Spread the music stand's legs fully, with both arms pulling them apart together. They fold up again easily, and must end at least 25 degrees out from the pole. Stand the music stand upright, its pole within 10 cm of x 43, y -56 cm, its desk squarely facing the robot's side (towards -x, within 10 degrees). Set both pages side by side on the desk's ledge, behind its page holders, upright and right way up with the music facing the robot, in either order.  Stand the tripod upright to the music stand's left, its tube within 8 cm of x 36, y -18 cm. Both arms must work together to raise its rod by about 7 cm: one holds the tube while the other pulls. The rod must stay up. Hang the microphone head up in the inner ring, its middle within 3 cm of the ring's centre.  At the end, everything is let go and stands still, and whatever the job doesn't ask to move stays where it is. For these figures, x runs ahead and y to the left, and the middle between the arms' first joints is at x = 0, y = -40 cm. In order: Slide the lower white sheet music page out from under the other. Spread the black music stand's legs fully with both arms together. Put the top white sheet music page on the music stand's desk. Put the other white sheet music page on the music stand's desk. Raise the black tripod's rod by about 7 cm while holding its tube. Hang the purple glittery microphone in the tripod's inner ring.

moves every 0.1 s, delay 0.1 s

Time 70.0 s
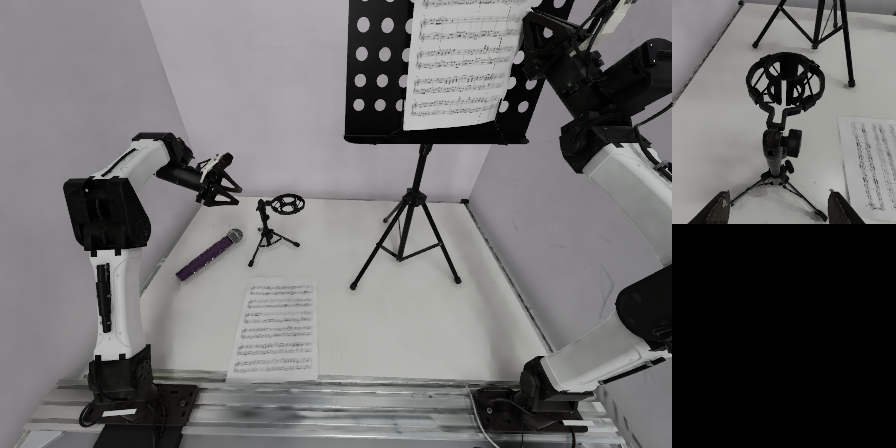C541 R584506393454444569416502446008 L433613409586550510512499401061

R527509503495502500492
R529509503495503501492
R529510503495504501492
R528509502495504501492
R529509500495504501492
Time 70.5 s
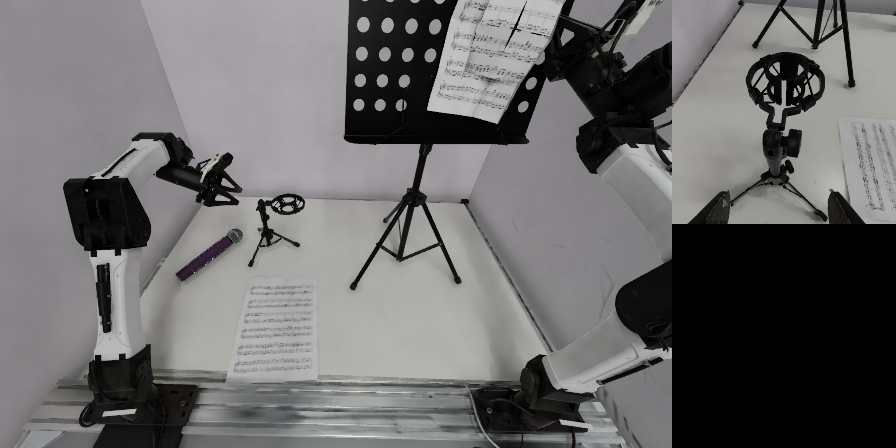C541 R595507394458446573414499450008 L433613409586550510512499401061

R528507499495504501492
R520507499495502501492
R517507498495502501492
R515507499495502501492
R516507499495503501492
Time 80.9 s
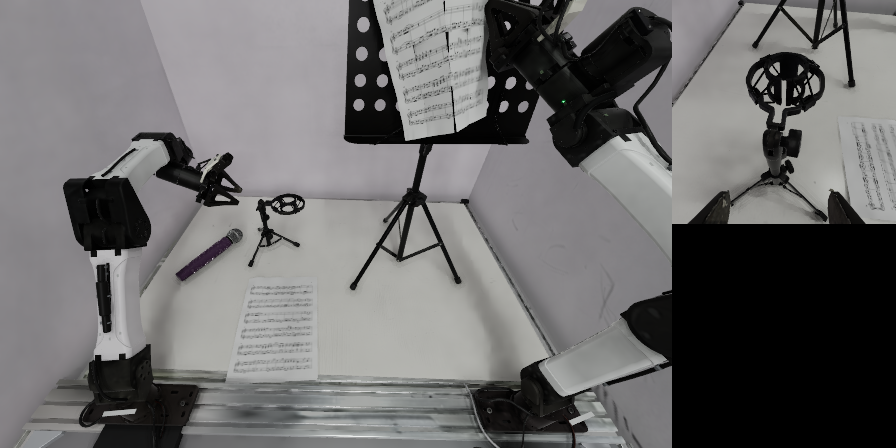C541 R561503387448449568419505442008 L433613409586550510512499401061

R512504522502502506492
R515502516502502505492
R520499508502502504492
R523500505501502503492
R523502504499502502492
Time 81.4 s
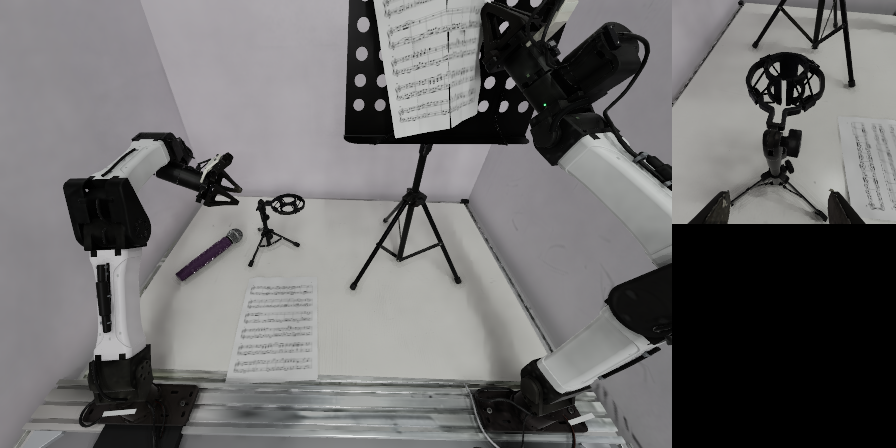C541 R566503394453444568417502444008 L433613409586550510512499401061

R522505503
R520505501498500500492
R520504499
R520502497499500499492
R520500494
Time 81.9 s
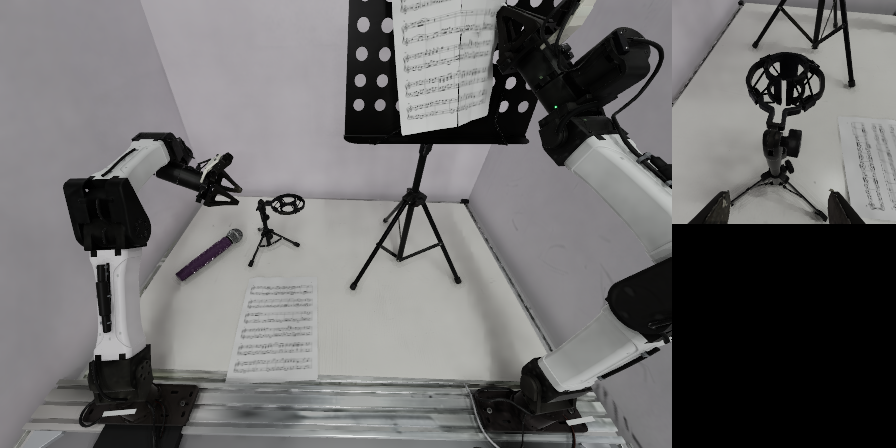C541 R574505396455445570416500446008 L433613409586550510512499401061

R520500494
R520501494499500499492
R520501494
R519501494
R515501493499500499492
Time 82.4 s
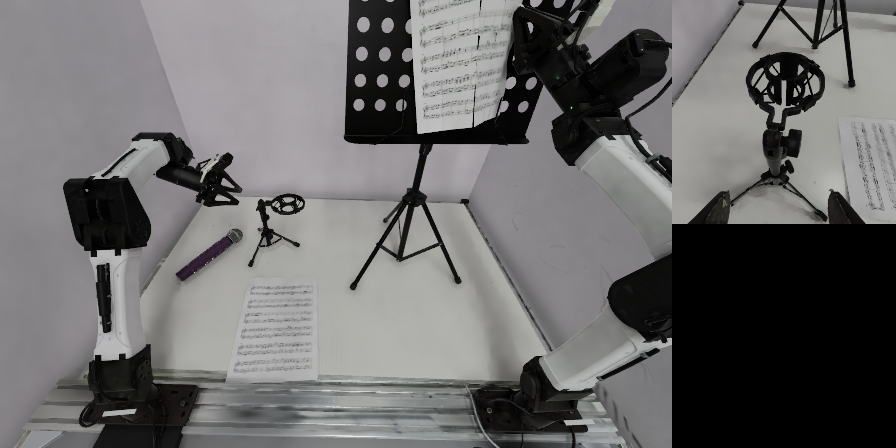C541 R581505397456445571415501448008 L433613409586550510512499401061

R512501493
R510501493
R511500494
R511500494
R511500494499500500492
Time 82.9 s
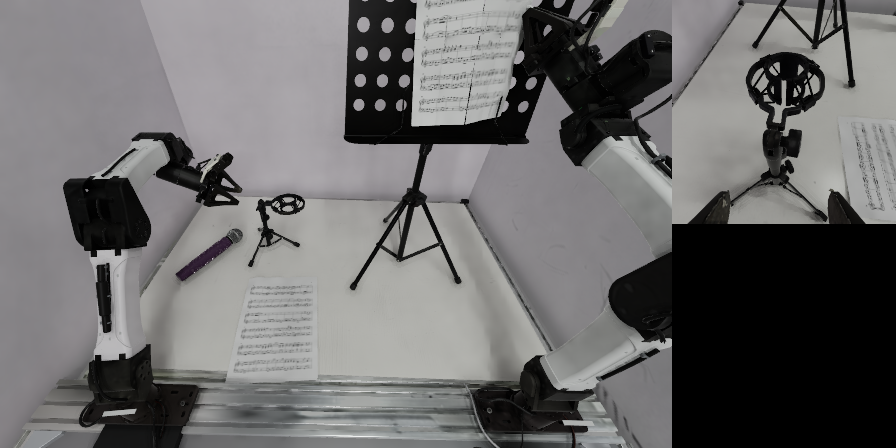C541 R585505397456445571415501448008 L433613409586550510512499401061

R511501494
R509501494
R506501494
R503500494
R502500494
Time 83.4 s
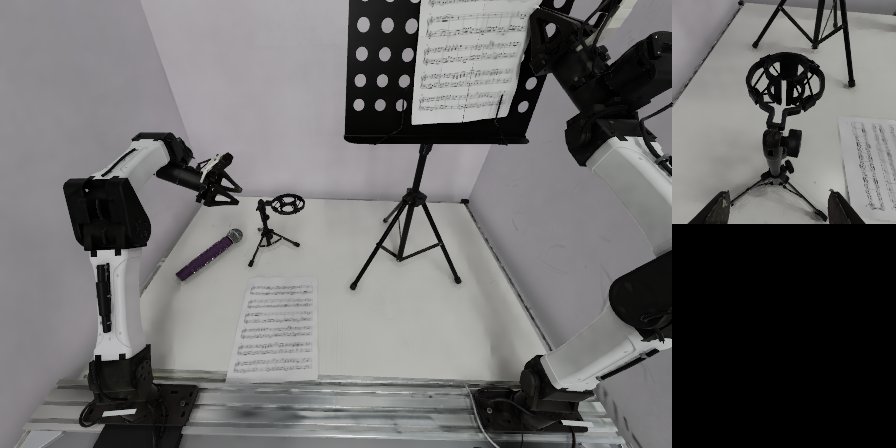C541 R588505397457445572414500449008 L433613409586550510512499401061

R502500494
R502500494
R502500494
R502500494
R502500494
R501499494
R500499496
hold
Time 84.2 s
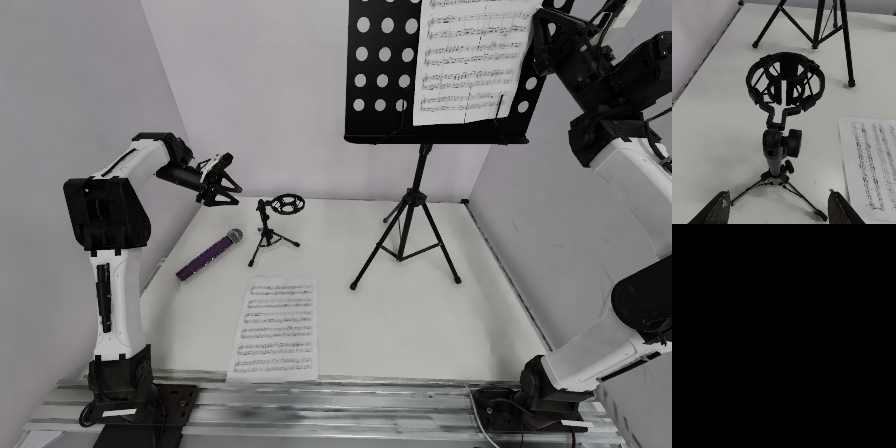C541 R588505395456445571415501448008 L433613409586550510512499401061

R500502501
R501502501
hold
hold
hold
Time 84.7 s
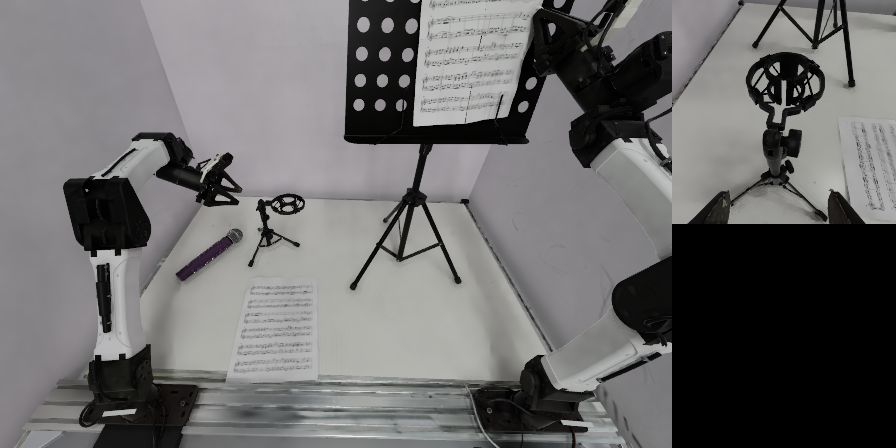C541 R588505395456446572415500448008 L433613409586550510512499401061

hold
R505501500499502500492
R511503500
R518505500498503501492
R522506499497503501492
R522506499497502501492
R522505497498501501492
R521505497498501501492
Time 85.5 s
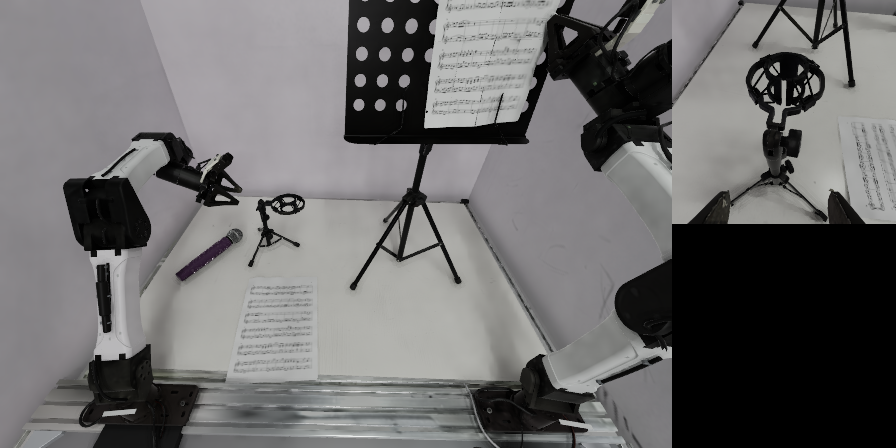C541 R597507395460448576412498452008 L433613409586550510512499401061

R521505497498501501492
R513502498
R510501497500500500492
R508501496500500500492
R510502497
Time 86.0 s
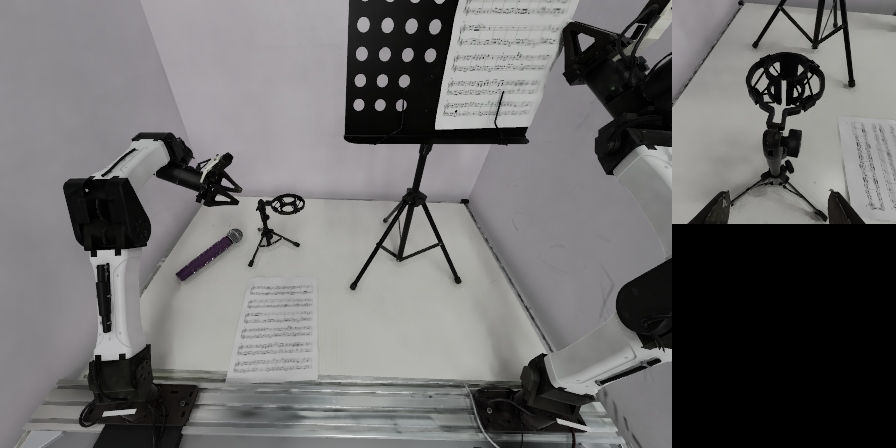C541 R604510395463450578411495454008 L433613409586550510512499401061

R509502496499501500492
R506503497499502500492
R504504497
R503504498499502500492
R504505500498502501492
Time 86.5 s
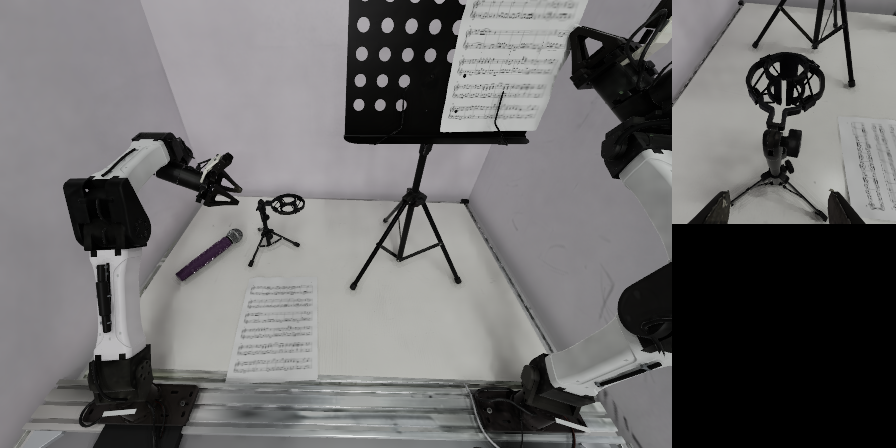C541 R607511393464451580410494456008 L433613409586550510512499401061

R504507501498503501492
R504506501498502501492
R504504502
R504501502
R503501503
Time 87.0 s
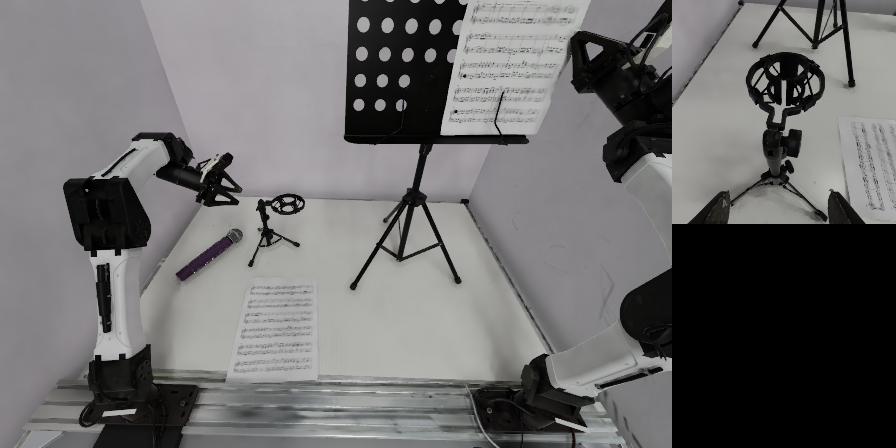C541 R608512393465452581410493457008 L433613409586550510512499401061

R503501503
R503501503
R503501503
R503501503
R503501503
R502501503
R502500502
R502500502
R502500501
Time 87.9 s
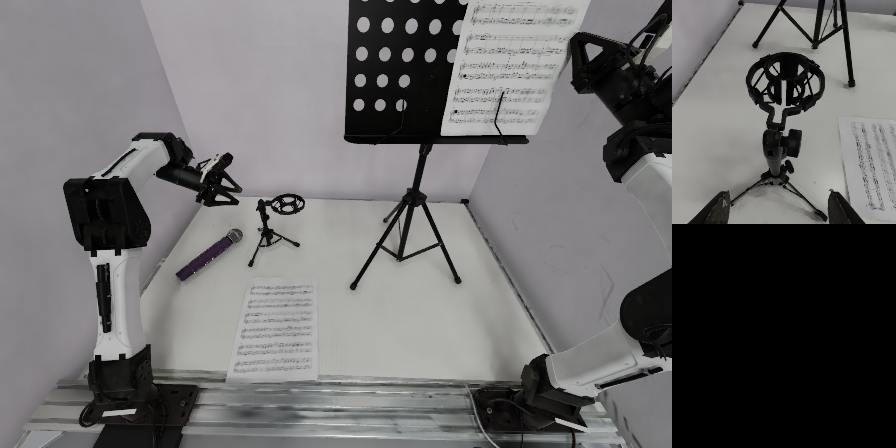C541 R608513393465453581410492457008 L433613409586550510512499401061

R502499501
R502499501
R502499501
R502499501
R502499501
R502499501
R502499501
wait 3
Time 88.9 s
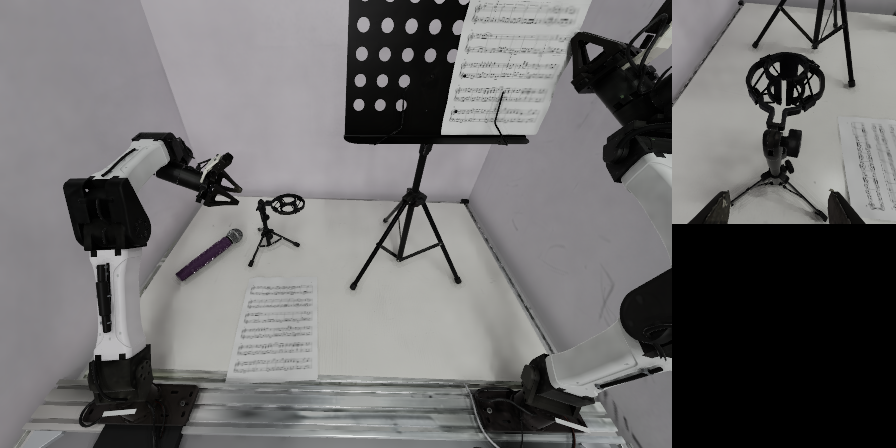C541 R608513393466453581410492458008 L433613409586550510512499401061

hold
hold
R500500501500500500520
R500500501500500500520
R500500501500500500518
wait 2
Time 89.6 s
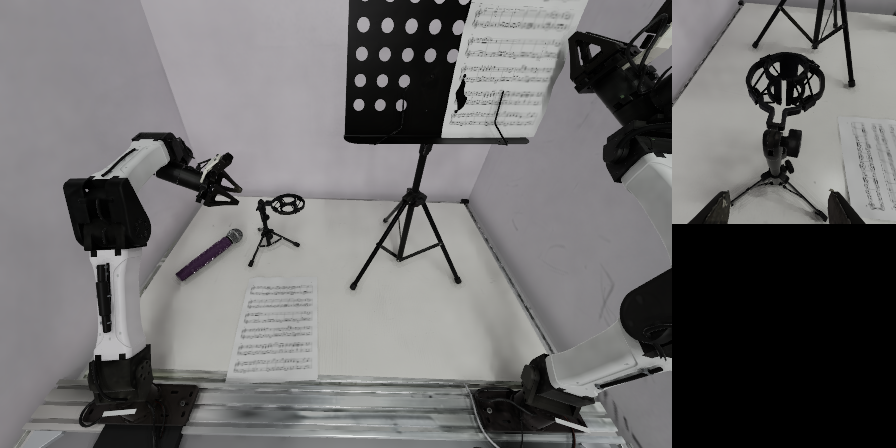C541 R609513393467453581410492458027 L433613409586550510512499401061

hold
hold
R503505493
R506510485
R508517475
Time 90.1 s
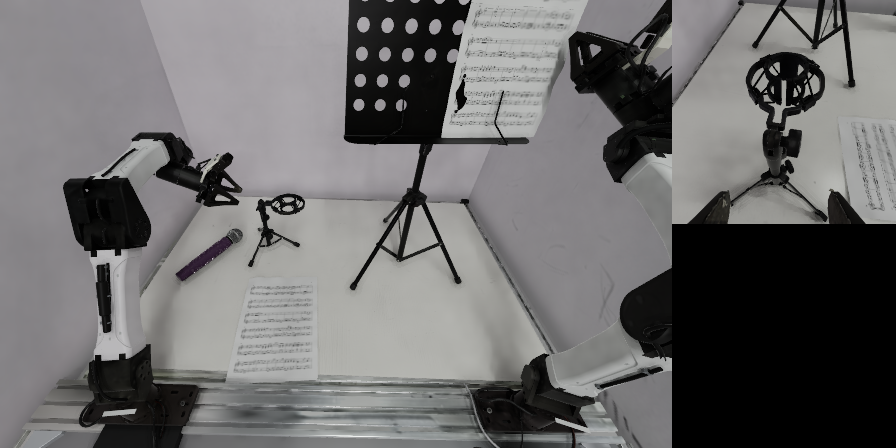C541 R610514393468453582409491460027 L433613409586550510512499401061

R505519464
R488517458501497497500
R474517458500496495500
R470514467499495495500
R465518475497496494500
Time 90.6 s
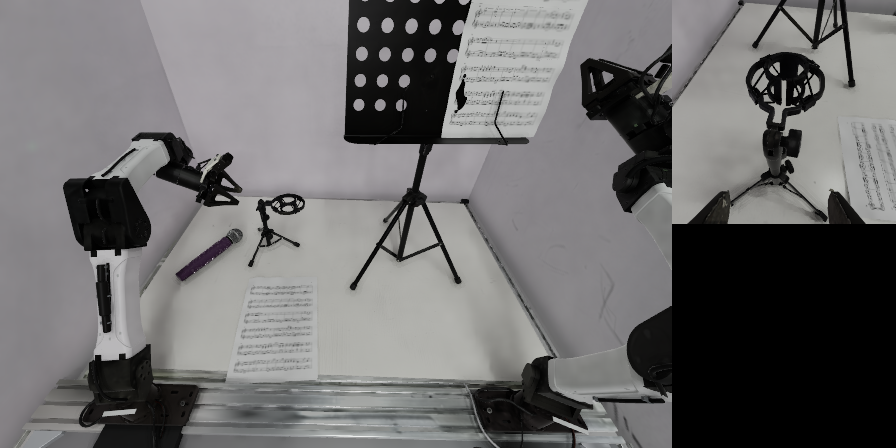C541 R611521381471454584408491463027 L433613409586550510512499401061

R463526484493496494500
R460536488490497495500
R472530492491499496500
R474530492491502497500
R475531492491503496500
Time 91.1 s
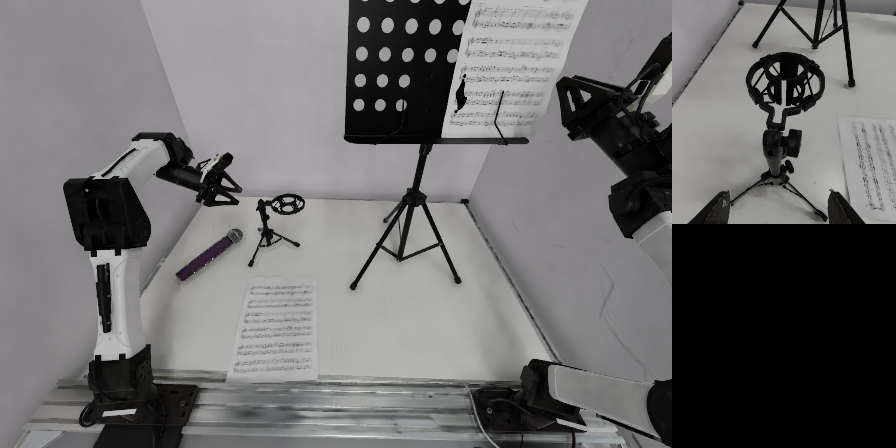C541 R598527373464461585409496460027 L433613409586550510512499401061

R468538491489502496500
R476531492491502496500
R478530492492504496506
R477532493491504496506
R469538491490503495500
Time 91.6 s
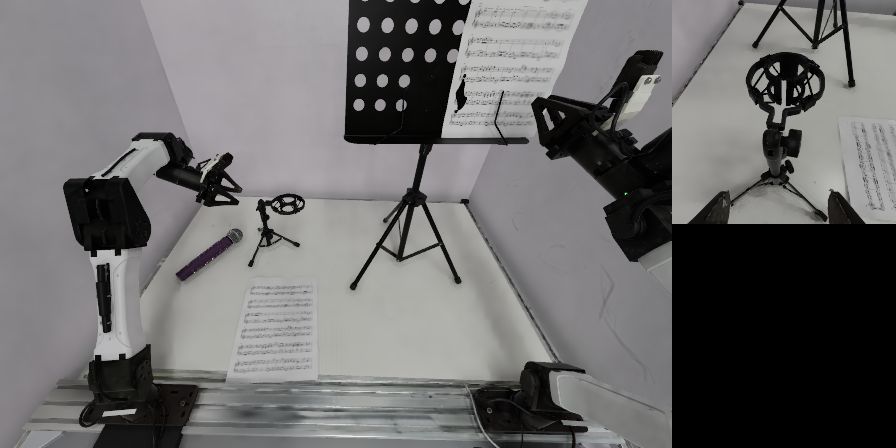C541 R586535368463469588408496460033 L433613409586550510512499401061

R476531493492503496500
R480530493492505495500
R479531493492506495500
R472535490491505494500
R477529491493504495500
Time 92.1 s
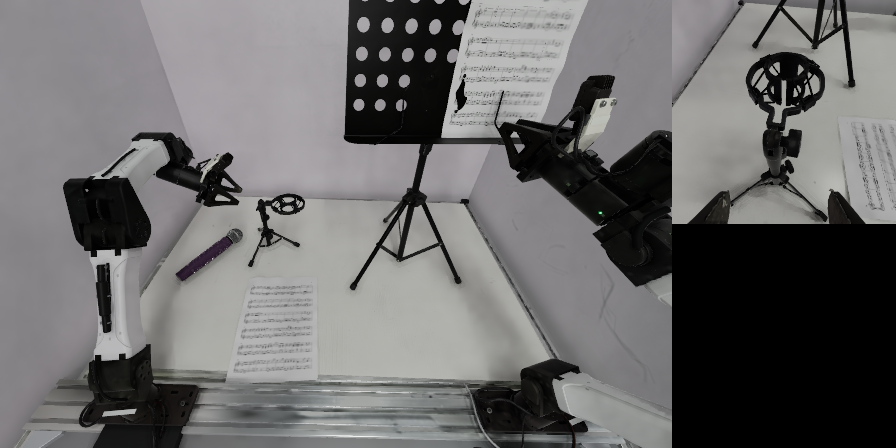C541 R572544362460479589409497459033 L433613409586550510512499401061

R482528492493506495500
R481529493493507495500
R473533489492505495500
R478527491493504496500
R483529496493506496500
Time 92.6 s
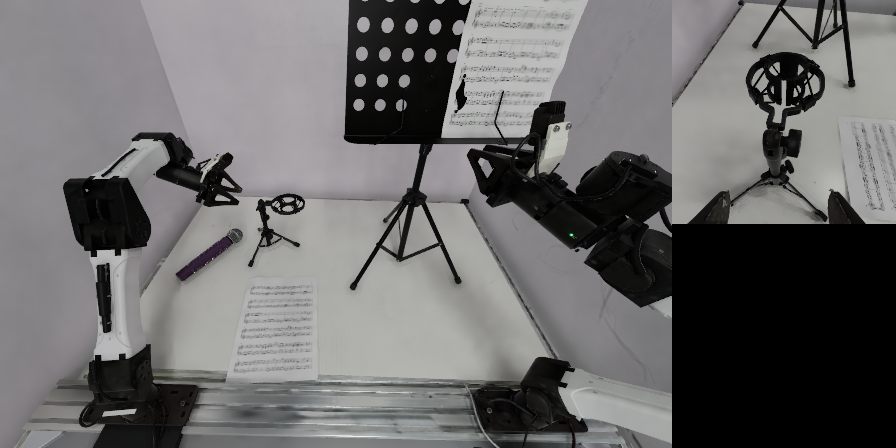C541 R560553356460489591409499459033 L433613409586550510512499401061

R483531498492507496500
R475538496490506495500
R476533497492503496500
R479536501491504496500
R481537502490504497500
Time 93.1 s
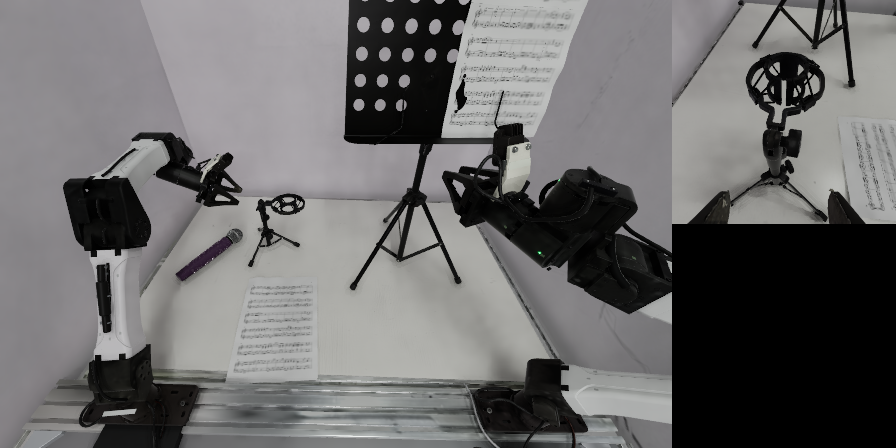C541 R552563355465500593407502465033 L433613409586550510512499401061

R476540499488503498500
R478534498490501499500
R478536498490502499500
R478535498489503500500
R472540497488502500500
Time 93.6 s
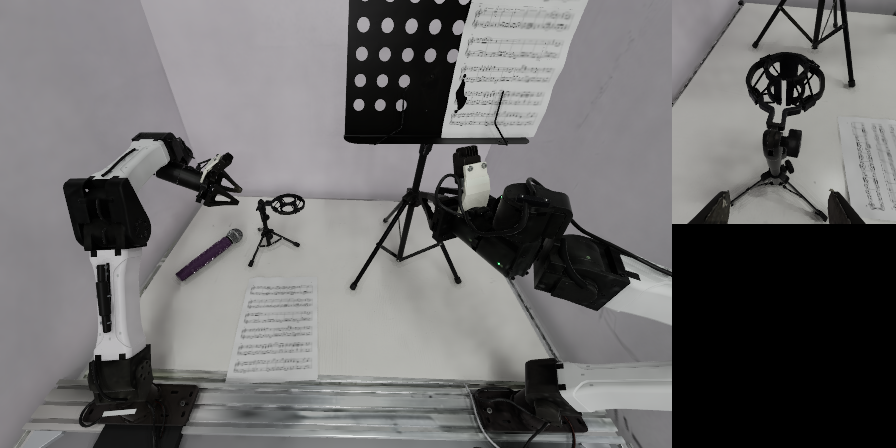C541 R545574355469513594405503468033 L433613409586550510512499401061

R477533497490501500500
R479529497490502501500
R478526496490503502500
R472530496489503502500
R477525496491502502500
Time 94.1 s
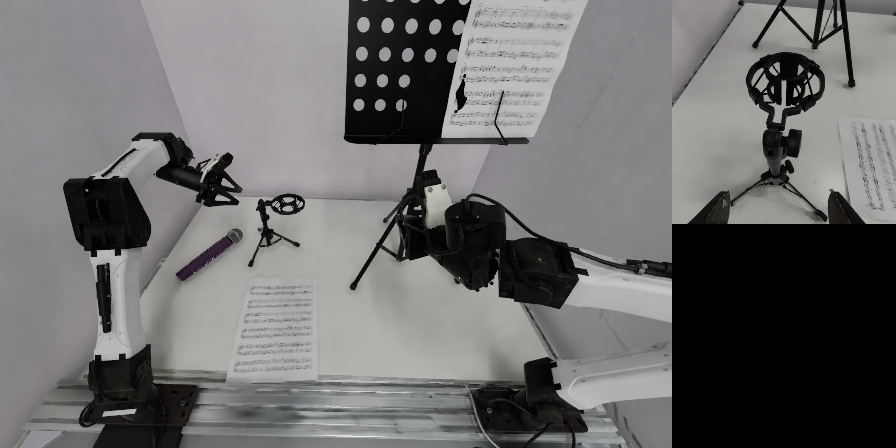C541 R534589355472527592405505470033 L433613409586550510512499401061

R479526496490502502500
R479524496490503503500
R472527496489503502500
R477524496491502502500
R478527495490502501500
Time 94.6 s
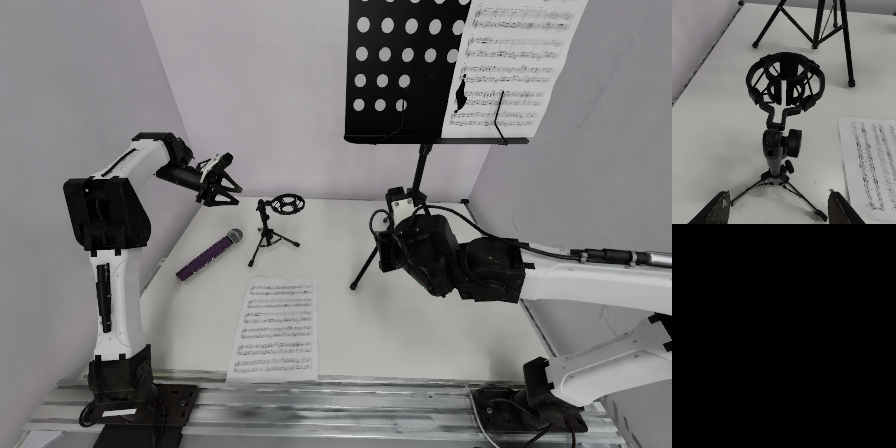C541 R525601355476540589404505472033 L433613409586550510512499401061

R478527495490503502500
R471530495488502502500
R476527494490501501500
R476530493489501501500
R475530491488501501500
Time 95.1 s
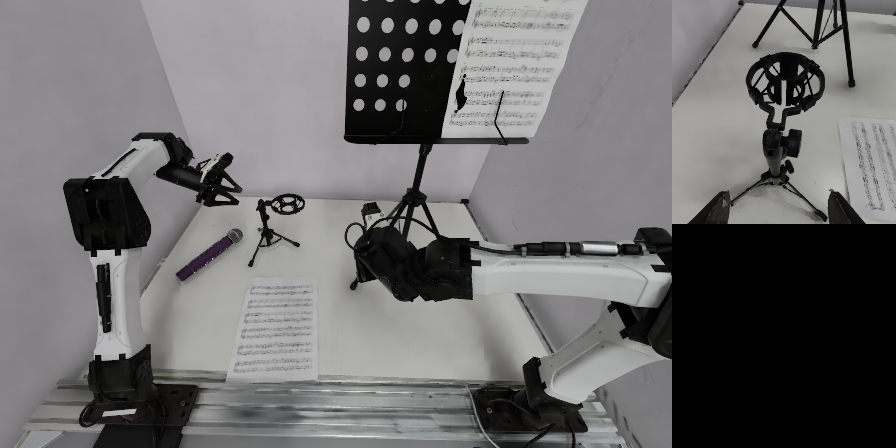C541 R519612355481550585403506475033 L433613409586550510512499401061

R468533491487502502500
R475529491489501501500
R478533489489502501500
R479534488488503502500
R473537487487504502500
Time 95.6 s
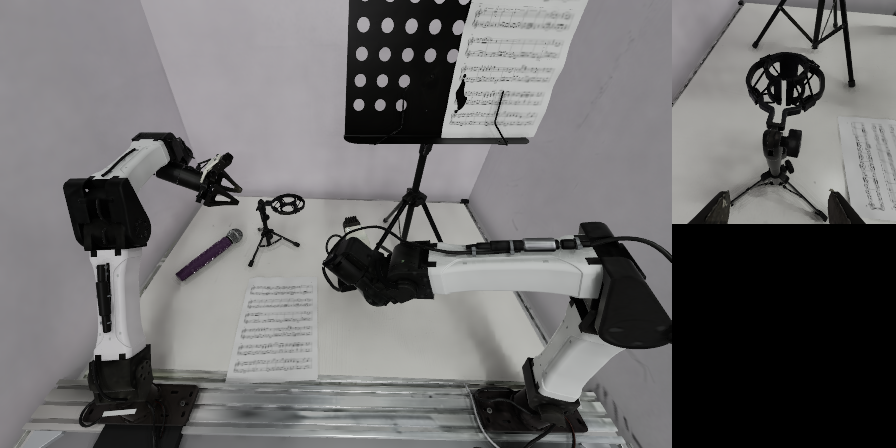C541 R510623355486559579402505479033 L433613409586550510512499401061

R478531488489503502500
R480534486489504501500
R482534486489506502500
R476538485489507502500
R482534486490505501500
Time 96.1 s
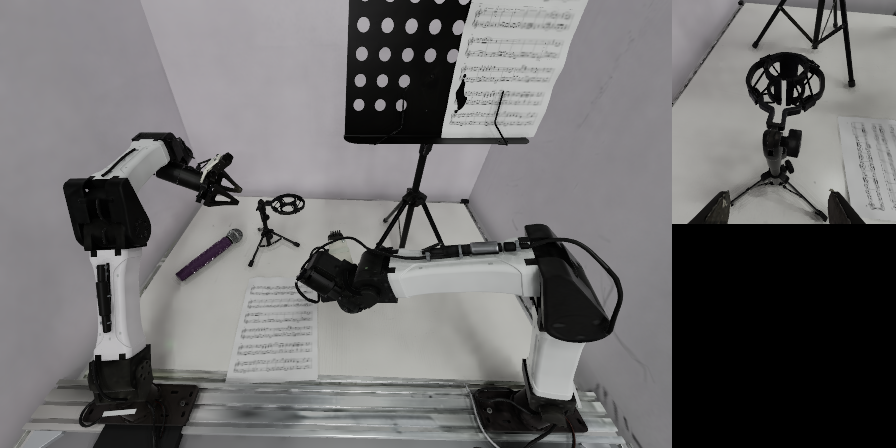C541 R501636353491567573401503484033 L433613409586550510512499401061

R484535485490505501500
R486531486490506501500
R482529487490506502500
R484530486490505501500
R491525485492504500500
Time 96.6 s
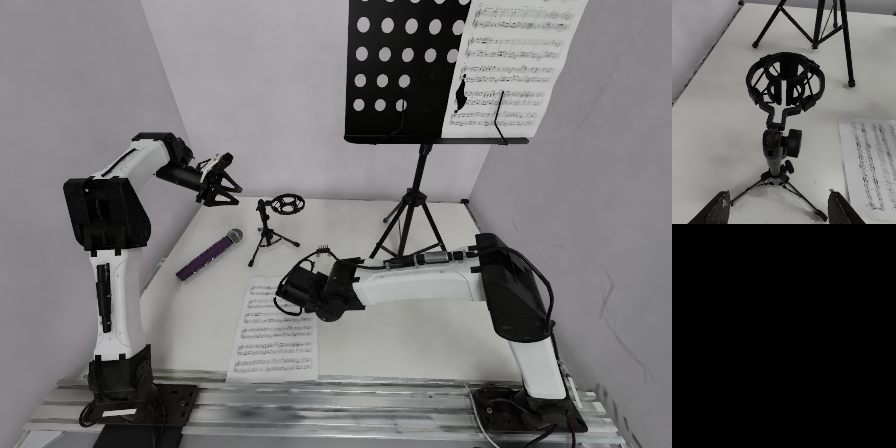C541 R495648351496574568400503491033 L433613409586550510512499401061

R493520486493503500500
R493516488494503500500
R492514489494502501500
R494514489494502500500
R496514488494502500500
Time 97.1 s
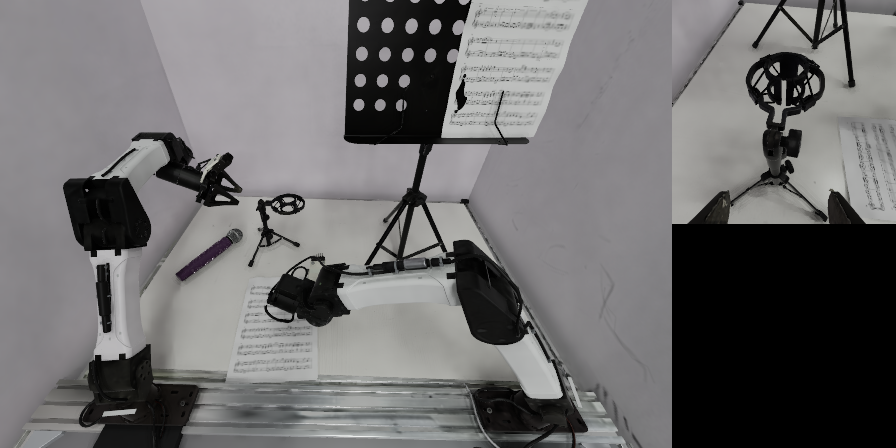C541 R492653350498577564400502494033 L433613409586550510512499401061

R495513489495502500500
R495513489495502500500
R496512489495501500500
R497510489496501500500
R498507490497500500500
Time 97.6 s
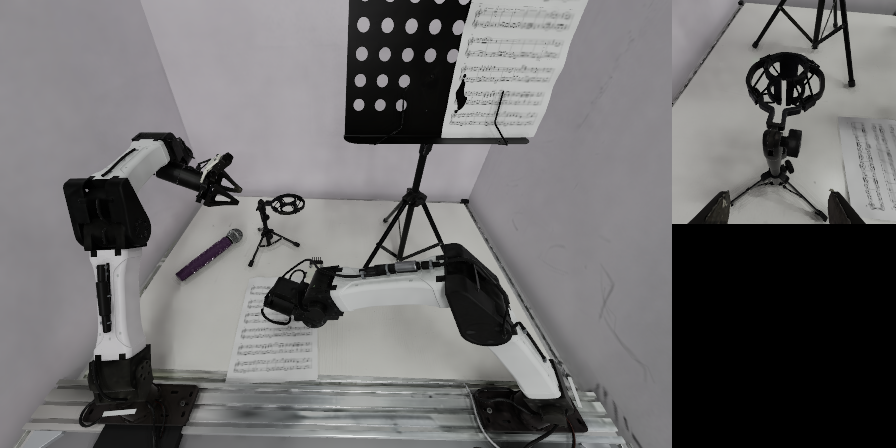C541 R491656350499578562400502496033 L433613409586550510512499401061

R498505490
R498504491
R498504491
R498504491
R498504491
R498504491
R499504492
R500504495
R501502498
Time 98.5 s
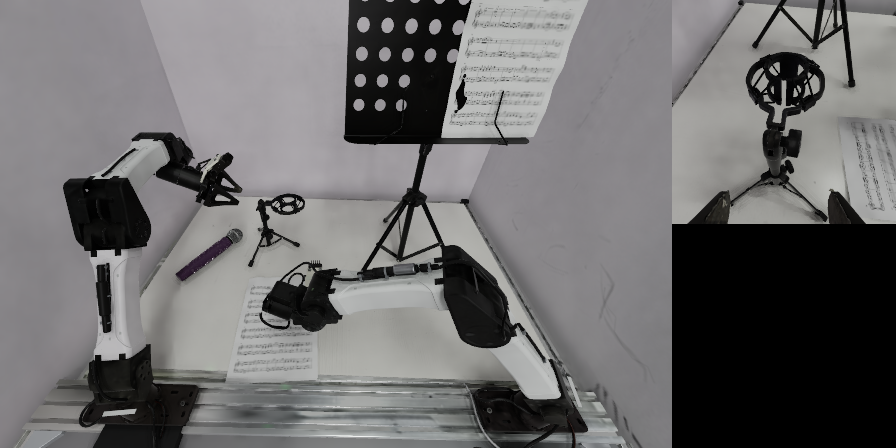C541 R490657347499579561400502495033 L433613409586550510512499401061

R501502500
R501502500
hold
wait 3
R501506504 L507504501500500496500
R501512507 L514509502501501492500
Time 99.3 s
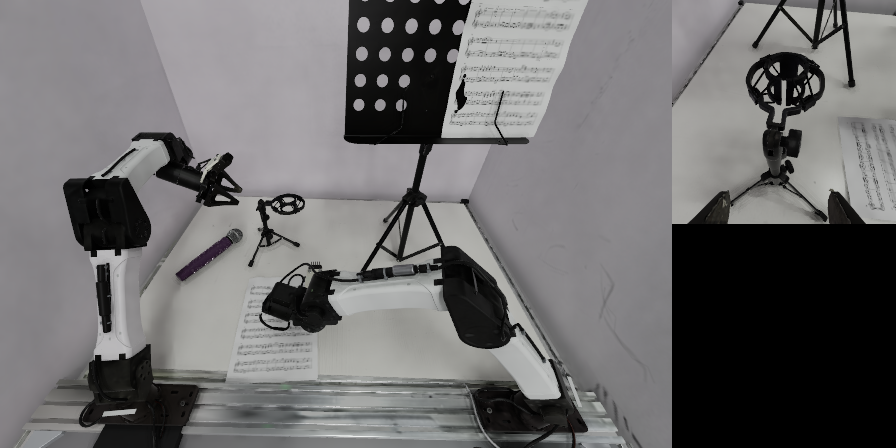C541 R491658347499580560400502496033 L433613409586550510512498401061

R500518510 L523514503501502488500
R500522511 L528508505504502485500
R501518509 L523497506506501487500
R503518509 L520491507507500489500
R504517507 L518485507508500491500
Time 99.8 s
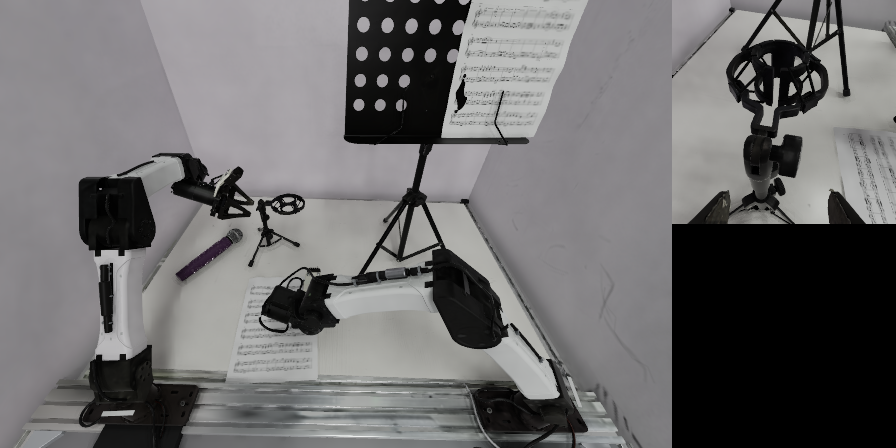C541 R489662348498580560400501496033 L442624409591541505510492401061

R505516505 L515484505507500493500
R506517505 L514485504506500495500
R506516504 L513487503505500496500
R506515505 L513489502504500497500
R506515505 L511488501504500497500
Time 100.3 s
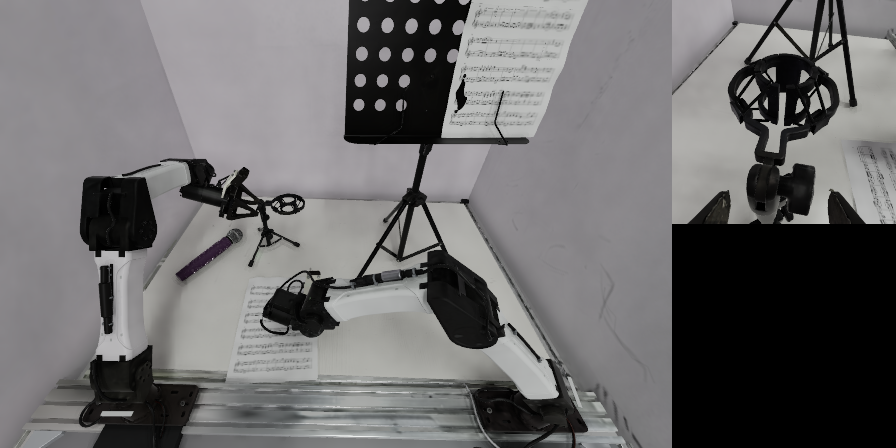C541 R489666348498580560400500496033 L446625410592538507510494401061

R506515505 L510488501504500497500
R506514505 L510488501504500497500
R507513504 L509488501504500497500
R507511504 L507487500504500497500
R507509504 L504486500504500498500
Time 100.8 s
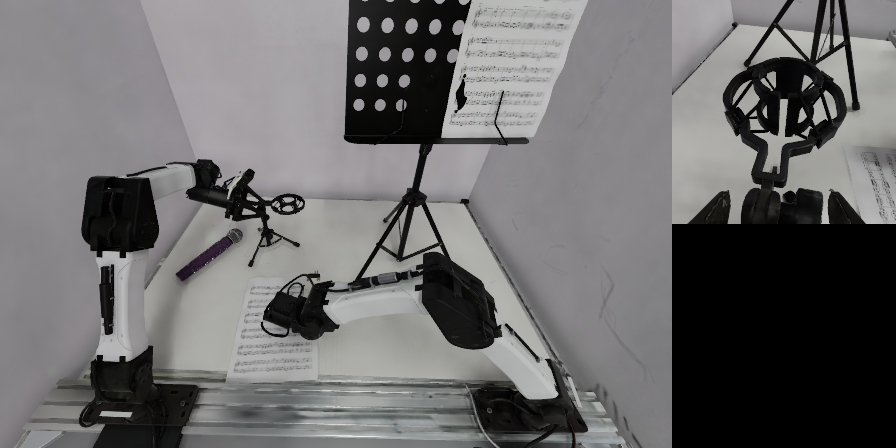C541 R489668348498580560400500496033 L449626411593537507510494401061

R507508505 L502485500504500498500
R507508504 L501485499504500498500
R507508504 L501485499504500498500
R507508504 L501485499504500498500
R507508504 L501485499504500498500
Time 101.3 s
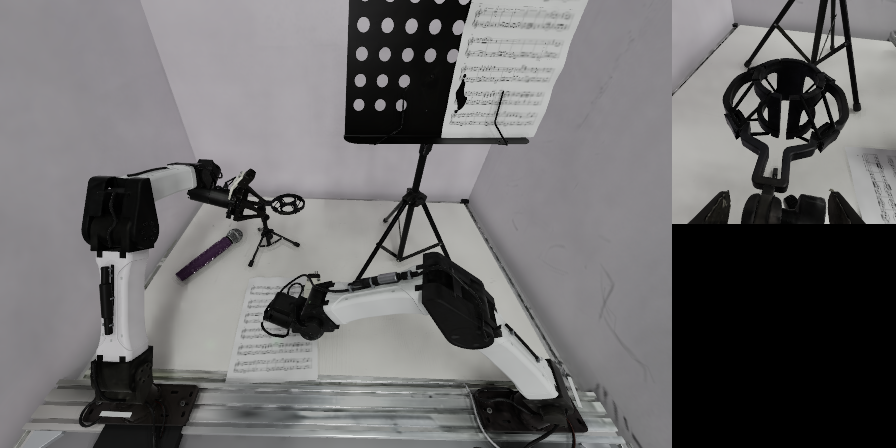C541 R489668348497580560400500496033 L450625411593537508510495401061

R507509504 L501486499504500498500
R507508504 L501487499504500498500
R507508504 L501487498503500498500
R507508504 L501487498503500498500
R507508504 L501487498503500498500
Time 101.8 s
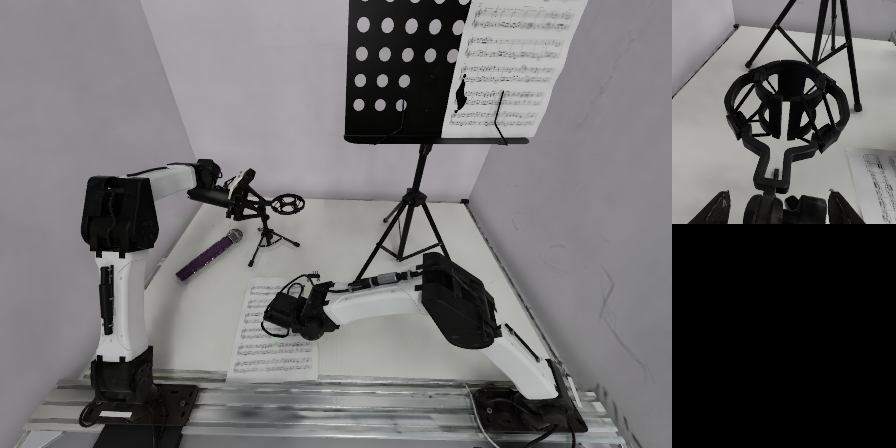C541 R489668348497580560400500495033 L450625411593537508511495401061

R507508504 L501486498504500498500
R507508504 L501487498504500498500
R508508504 L501486499504501498500
R508508504 L501486499504501498500
R508508503 L501486499503501498500
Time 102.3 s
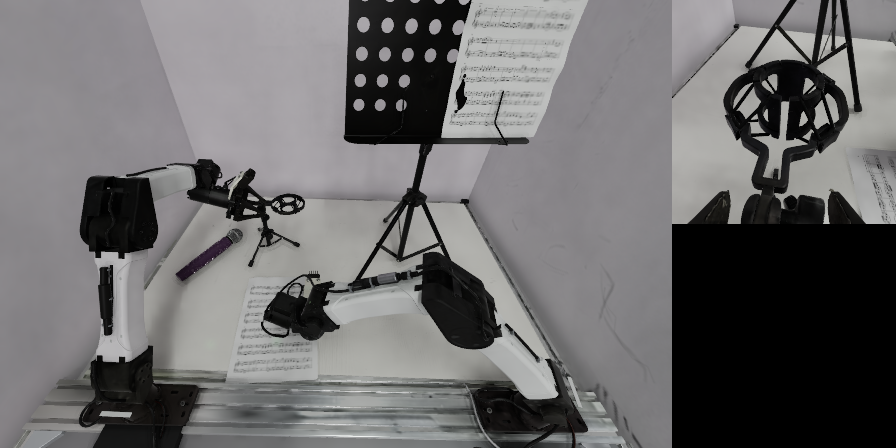C541 R488668349497579561400500495033 L450625411593537508511495401061

R508508502498500497500 L502486499503501498500
R508508502498501497500 L501486499503501498500
R508508502498501497500 L501486499503501498500
R508508502498501497500 L501486499503501498500
R508508502498501497500 L502486499504501498500
R508508502498501497500 L502486500504501498500
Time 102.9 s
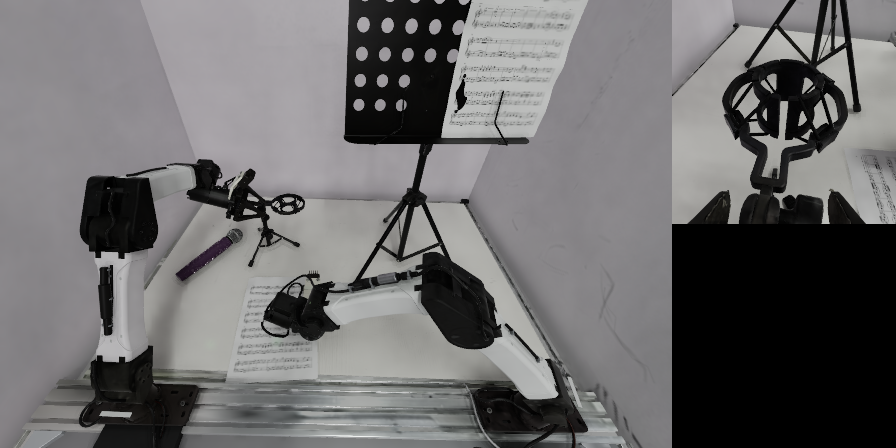C541 R488668349497579561400500495033 L450625411593537508511494401061

R508507502498500497500 L501486500504500498500
R508507502498500497500 L501486500504501498500
R508508502498501497467 L501486500504501498460
R508508501498501497467 L501486500504501498460
R508508501498501497482 L502486500504501498460
R507507500498500497492 L501487499503500498464
R507507499498500497492 L501487499502500498464
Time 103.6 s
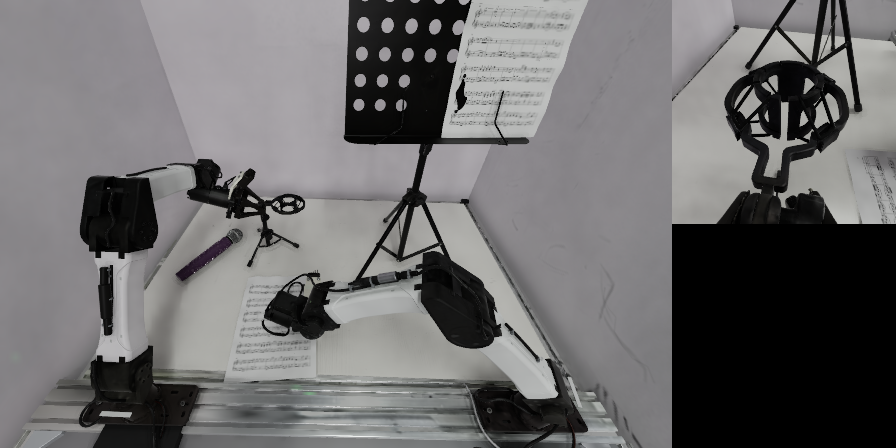C541 R489668349497579561400500495008 L450625411593537508510496401037

R507507500498500497492 L501487499502500498464
R507507499498500497492 L501488498
R507508499498500497492 L501488498
R507507500498500497492 L501488498
R507507500498500497492 L501488498
R507507500498500497492 L501487498
R507508499498500497492 L501488498
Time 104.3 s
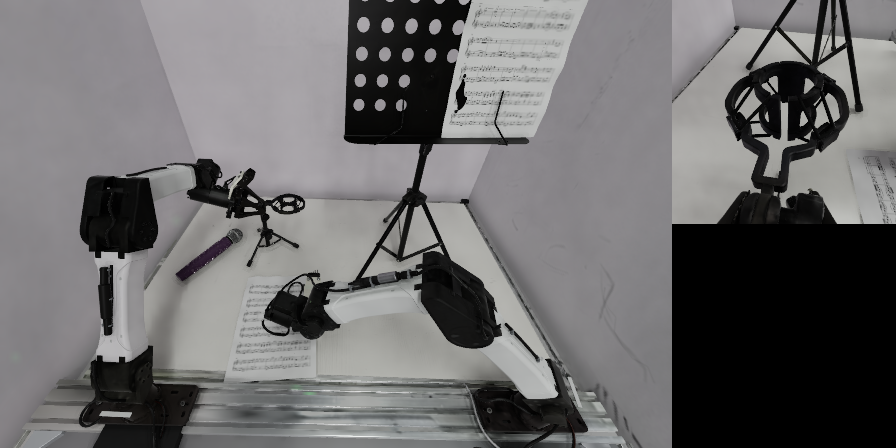C541 R489668349497579561400500495008 L450625411593537508510497401036

R507507499498500497492 L501489498
R507507500498500497492 L501490498
R507507499498500497492 L501490498
R507507499498500497492 L501489498
R507507500498500497492 L501489498
R507507499498500497492 L501490498
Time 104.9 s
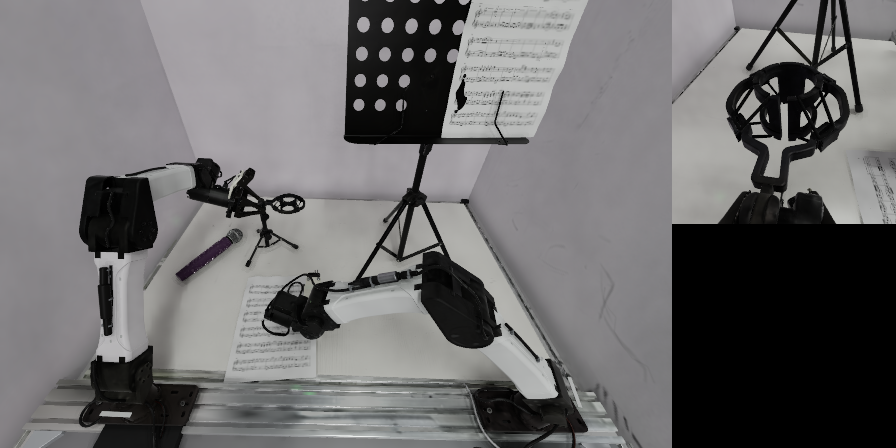C541 R489668349497579561400500495008 L450624411593536509511497401035

R507507499498500497492 L501491499
R507507499498500497492 L501491499
R507507499498500497492 L501491499
R507507499498500497492 L501491499
R507507499498500497492 L501491499
R507507499498500497492 L501491499
R507507499498500497492 L501492499
R507507500498500497492 L501493499
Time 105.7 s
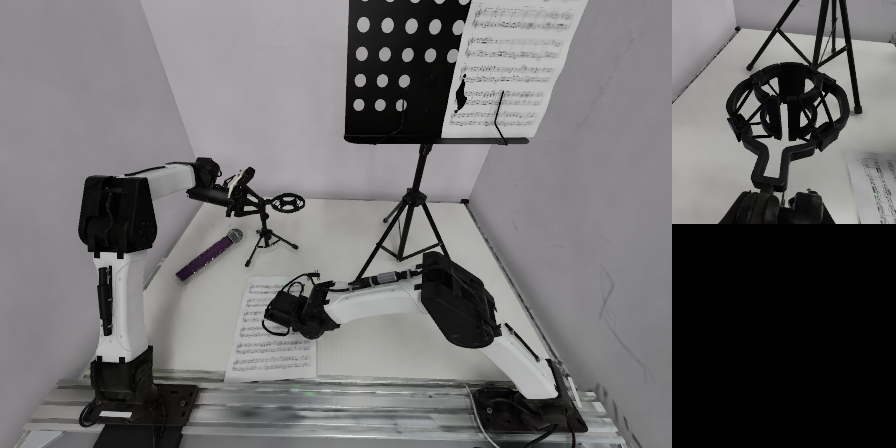C541 R489668349497579561400500495008 L450624411593536509511496401035

R507507499498500497492 L501495499
R507507499498500497492 L501496499
R507507499498500497492 L501496499
R507507499498500497492 L501496499
R507507499498500497492 L501496499
R508496497500497498492 L501492499
R508484495501495498492 L501489500
R509470493503491498492 L500485500
